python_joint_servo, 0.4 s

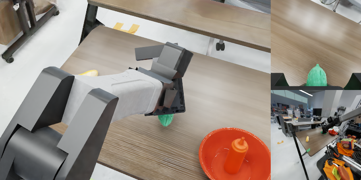R joints -4 139 101 -12 -14 -30, 576 -17 52, 64 21 -74, 47 -87 16, 39. Camera 98 -190 698, 58 31 -75, 47 -88 0
arm.servo_j([-0.067, 2.425, 1.756, -0.207, -0.253, -0.531])
arm.gripper.move(0.039)

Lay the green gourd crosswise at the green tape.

arm.servo_j([0.006, 2.313, 1.627, -0.161, -0.379, -0.689])
arm.gripper.move(0.000)
